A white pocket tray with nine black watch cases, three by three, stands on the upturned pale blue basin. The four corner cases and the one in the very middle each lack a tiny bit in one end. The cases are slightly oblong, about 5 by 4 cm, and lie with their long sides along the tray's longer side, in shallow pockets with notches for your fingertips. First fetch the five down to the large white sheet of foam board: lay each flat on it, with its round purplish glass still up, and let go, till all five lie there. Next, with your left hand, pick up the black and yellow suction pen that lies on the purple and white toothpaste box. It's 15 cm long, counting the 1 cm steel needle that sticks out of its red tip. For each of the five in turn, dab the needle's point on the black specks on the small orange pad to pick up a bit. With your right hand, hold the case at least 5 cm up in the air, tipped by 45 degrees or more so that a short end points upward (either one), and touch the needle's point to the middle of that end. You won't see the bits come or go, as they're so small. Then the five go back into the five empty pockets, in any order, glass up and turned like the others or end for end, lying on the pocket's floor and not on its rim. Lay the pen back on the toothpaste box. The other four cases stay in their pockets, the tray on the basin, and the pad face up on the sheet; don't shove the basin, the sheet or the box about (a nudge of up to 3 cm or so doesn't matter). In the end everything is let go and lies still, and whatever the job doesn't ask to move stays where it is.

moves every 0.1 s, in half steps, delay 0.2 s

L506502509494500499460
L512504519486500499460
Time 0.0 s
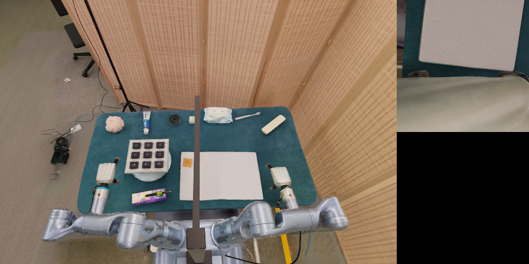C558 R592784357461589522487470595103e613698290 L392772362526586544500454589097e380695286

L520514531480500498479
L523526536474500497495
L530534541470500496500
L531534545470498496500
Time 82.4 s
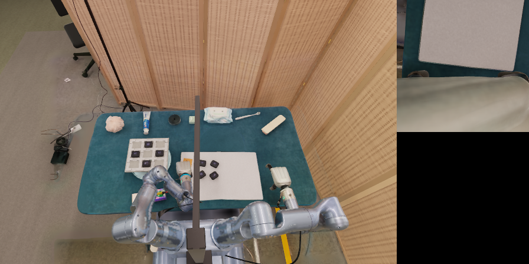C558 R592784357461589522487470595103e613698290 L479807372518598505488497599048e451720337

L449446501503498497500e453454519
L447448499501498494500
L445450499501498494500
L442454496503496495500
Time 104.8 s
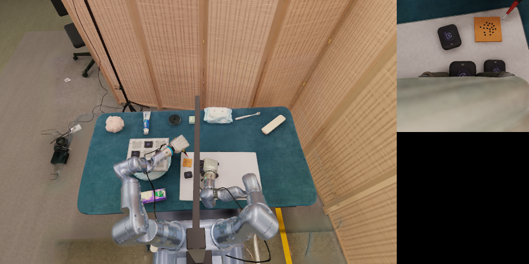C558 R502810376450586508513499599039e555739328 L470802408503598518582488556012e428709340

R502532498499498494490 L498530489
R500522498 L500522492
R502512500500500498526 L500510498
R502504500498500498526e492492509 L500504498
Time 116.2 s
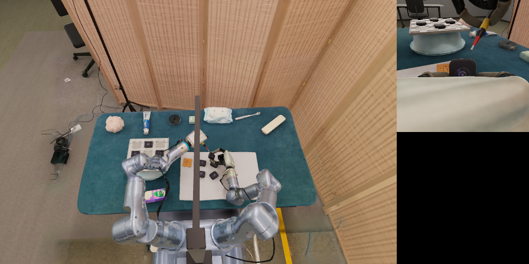C558 R516798392408522532532496595039e573730331 L498783412523594525579467552012e436704342

R458512477497484467490 L452528496496498509493
R454512474496482469490 L452530496496498509493
R454514474496482469490 L452532494498498510493
R454514476497484467490 L452530496498498510493
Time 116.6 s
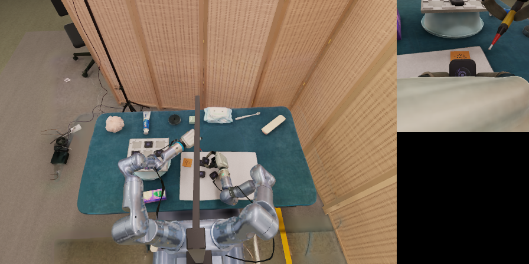C558 R506801387413546519517492598039e565727335 L489788411516596522580474554012e433704342

R454514476495484466490 L452530496496498507493
R452514474495484468490 L452530496496498507493
R454514474496484469490 L452532494498498510493
R452514474496482469490 L455534490496498509493
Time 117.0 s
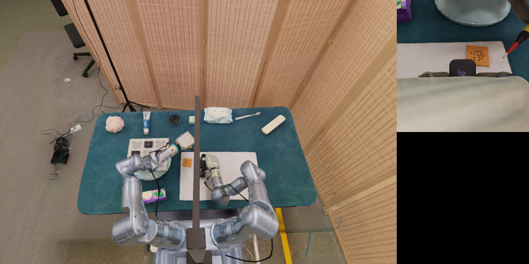C558 R497804382426567507503493600039e554724339 L480794411510597521581480555012e430706341

R454514476495482466490 L455536492496500509493
R454522476495484466490 L459538491498500510493
R452532474496484469490 L463542490498498508493
R468540479496490481490 L476542487
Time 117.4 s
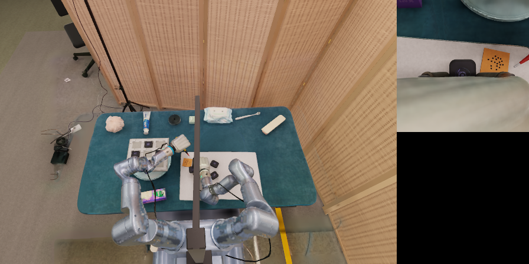C558 R487807377445583497488496599039e542723339 L471801409504598519582486556012e428709340

R482544488498496491490 L486540489497500503493
R498536498 L496532491
R500526498 L499524494
R502512500500498498526 L499512496
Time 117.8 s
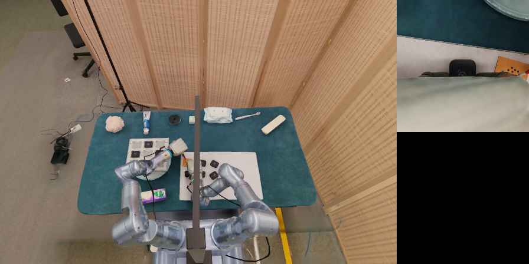C558 R482815374453588493483499599039e534725337 L469808407501598518582489556012e428714338

R502506500498500498526 L498506498
R502502500498500500513
R500500500500500500505
L497502497
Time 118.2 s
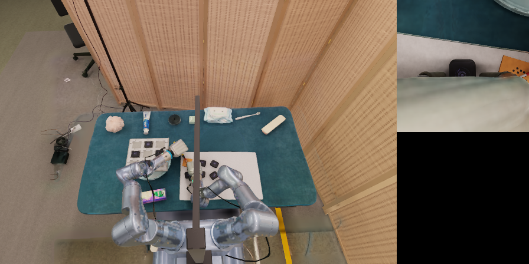C558 R482816374454588492483499599051e533726336 L469809407501598518582489556012e429716338

L497502497
hold
R503486503
R505472503
R518466520500510500500
R532470533500518500500e505472515
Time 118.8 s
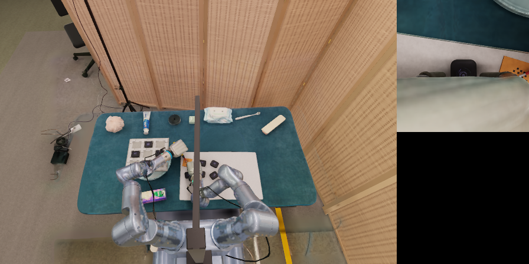C558 R483814374454588492483500598052e534724337 L469810407501598517582489556012e429716337

R544480544502522500500e505478513
R549492547500524500500
R533498529500516500500
R527498526500514500500
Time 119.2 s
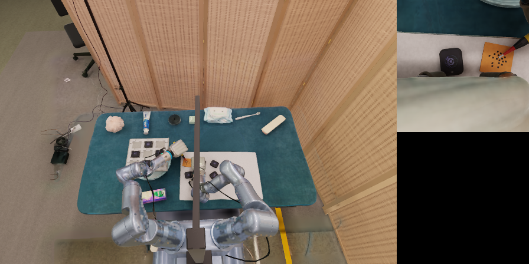C558 R491810382453588499497499600052e535721339 L468810407501598517582489556012e429716337

R531500529500516500500
R534500532500516500500
R521500519500510500500
R516502514500508500500
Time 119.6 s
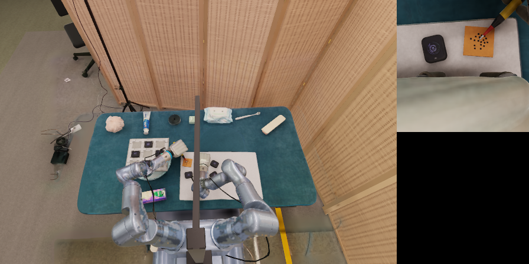C558 R496810387453588504507499600052e537720340 L468810407501598517582489556012e429716337

R516506514498508500500
R516506512498508500500
R510506508
R509506506500504500500e492494500
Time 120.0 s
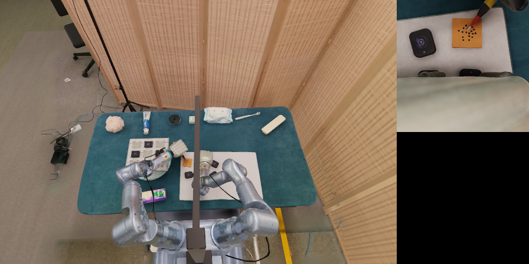C558 R500810390454588507513499599052e537720340 L468810407501598517582489556012e429716337

R509504506500504500500e491492502
R507502508500504500500
R509502508
R509502508500504500500
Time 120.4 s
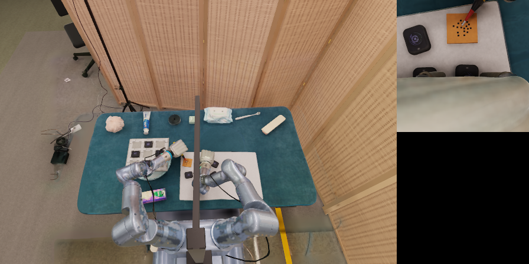C558 R501811392454588508515499599052e536720340 L468810407501598517582489556012e429716337

R505502503
hold
hold
hold
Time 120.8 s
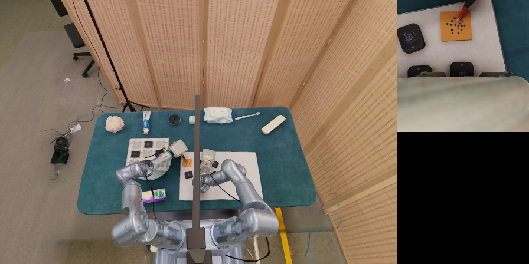C558 R502811393454588509517499599052e537720340 L468810407501598517582489556012e429716337

hold
L500502500
L502504498
L502506498
L502506498
L500506498
L502506498
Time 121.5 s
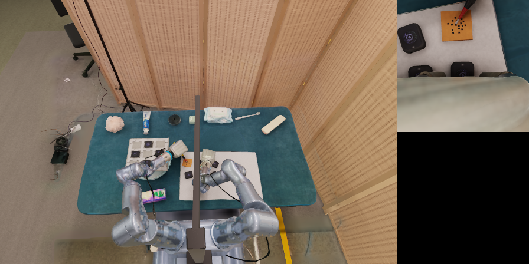C558 R502811393454588509517499599052e536720340 L469811406501598517582489556012e429717337

L502506498
L500500500
hold
hold
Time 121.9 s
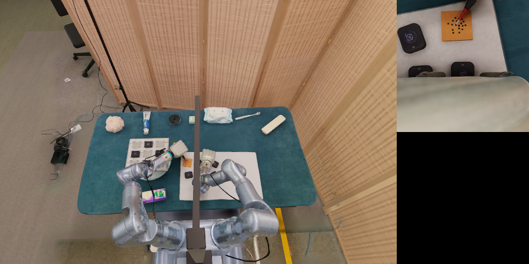C558 R502811393454588509517499599052e536720340 L469811406501598518582489556012e429717337

hold
hold
R500508500
R500516500
R500516502
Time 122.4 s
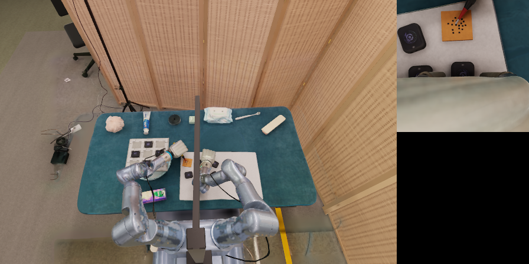C558 R502812393454588509517499598052e536721339 L468811406501598517582489556012e429717337

R500512502
R500510502
R500512500
R502512502
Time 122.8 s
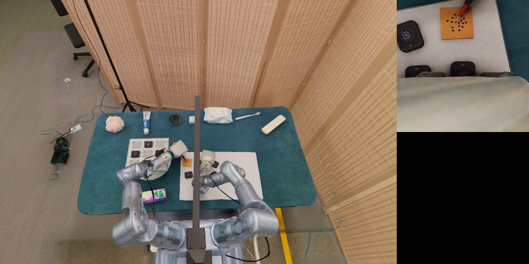C558 R502814393454588509517499599052e535723338 L469811406501598517582489556012e429717337

R502508502
R500504502
R500504502e491494502
R500502502500500502467e491492502
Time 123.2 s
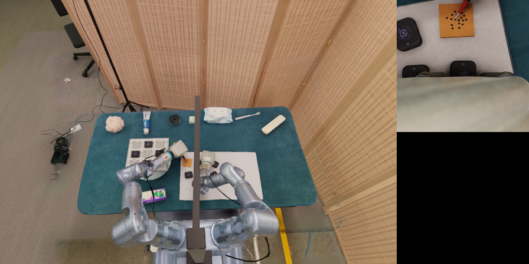C558 R502816393454588509517499599052e535723338 L469811406501598517582489556012e429717337

R500500502500498500467
R500500500500500500488
R500498502500500500489
R500500502500500500489
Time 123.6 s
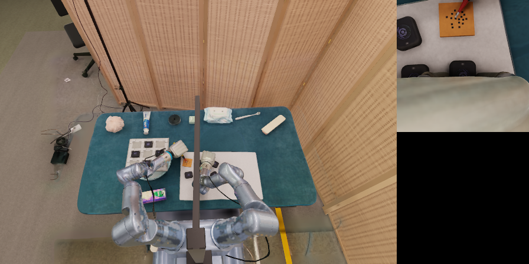C558 R502817393454588509517499599039e534723338 L469811406501598517582489556012e429717337

R500500502500500500489
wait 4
R500492500 L500494500
R500484500 L500486500
R503472503502500502490 L505474503
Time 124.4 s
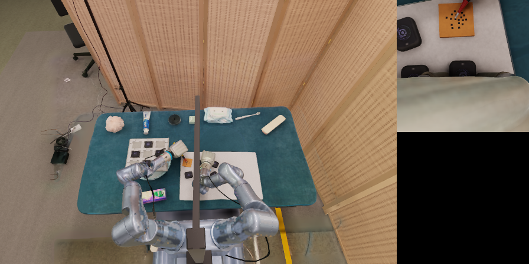C558 R502816393454588508517500599039e534722338 L469811406501599517582489556012e429716337

R505464503503502507490 L511468506502500498493
R513462505505504515490 L521462507503500495493
R520464504507506524490 L527458506504500493493
R526472503508506528490 L537458508504500491493
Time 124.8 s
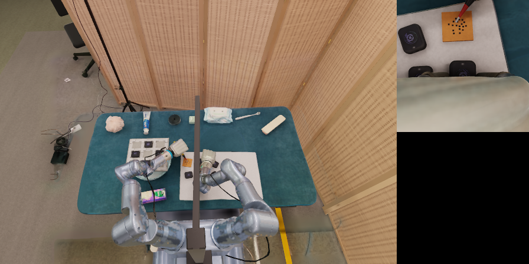C558 R502810393448585510518499598039e539719341 L470805406502598518582488556012e428711339

R526480503510506529490 L539462508504500491493
R528484504510506529490 L541466507504502491493
R526484503510506531490 L541466509504502491493
R528484504510506531490 L541466509504500491493
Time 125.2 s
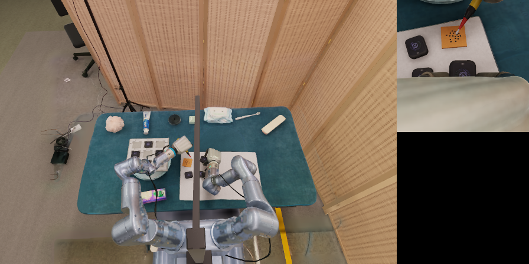C558 R507805393431570518523497597039e550718342 L478798407508598520582482555012e429708340

R526486501510506531490 L541466509504500491493
R526486501510508531490 L543466507502502488493
R526486501510506531490 L543466507504502489493
R526484503510506531490 L541466509504500491493
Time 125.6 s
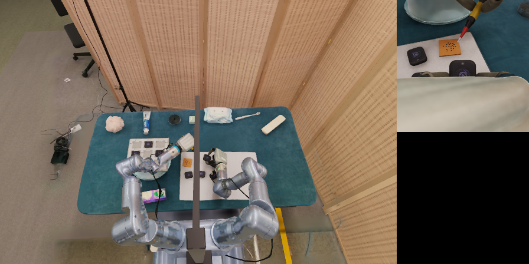C558 R512801394418550527529497596039e560721340 L487791409515597521580475554012e431706341

R526486503510506531490 L543468507504500491493
R514492501504504517490 L526480503
R513496499503502513490 L524486501501500496493
R510490500506504520490 L529486500501500496493
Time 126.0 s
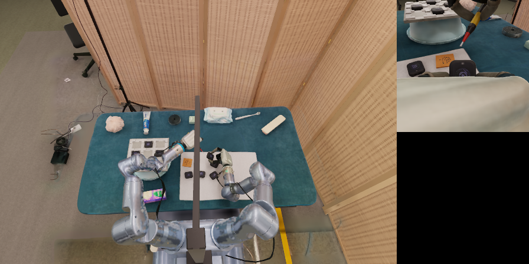C558 R516799395411531533534498594039e568725336 L494786410521595524579469553012e434704342

R518494500506504518490 L530484502501502494493
R507498497504502511490 L518492500
R506500499501502506490 L515498499
R502498498503502507490 L516500499502500498493
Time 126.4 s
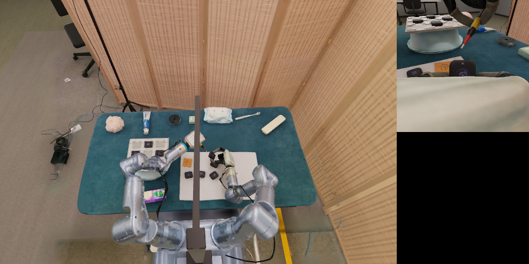C558 R518797395409519536536498593039e571727333 L499783410523594524579467552012e435704342

R506496501503502507490 L517502496
R504498499501500506490 L513500499
R504498499501500504490 L512498501
R506498501503502505490 L513500499
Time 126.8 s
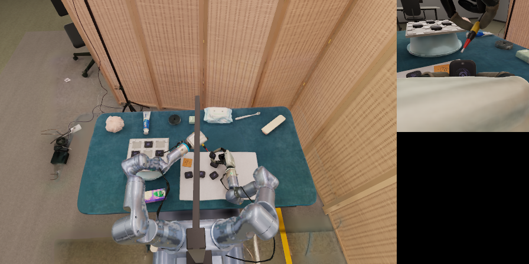C558 R519796395408514537537500593039e571728332 L501784409524594524579467552012e437705342

R506498501503502505490 L513502499
R504500499 L511502498500500498493
L506500499
hold
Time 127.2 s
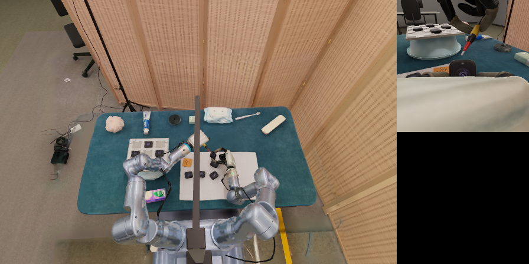C558 R520796395408511538538499593039e572729331 L504784409524594524579466552012e438706342

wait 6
L498502502
L498504502
L498506500
L498506500
